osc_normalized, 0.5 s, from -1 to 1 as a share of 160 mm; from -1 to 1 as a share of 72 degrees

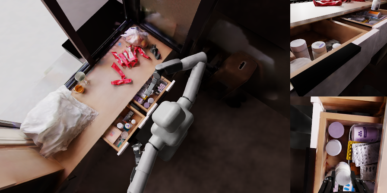R 271 -160 236, -2 26 -96, 100 8 0, 31. L 133 241 75, 65 -59 -47, -67 -74 0, 0. Camera 62 206 1534, 17 -22 -96, -79 -61 0

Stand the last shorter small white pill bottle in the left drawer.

[-0.015, 0.832, -0.024, 0.003, 0.006, -0.029, 0.48, 0.000, 0.000, 0.000, 0.000, 0.000, 0.000, 1.00]
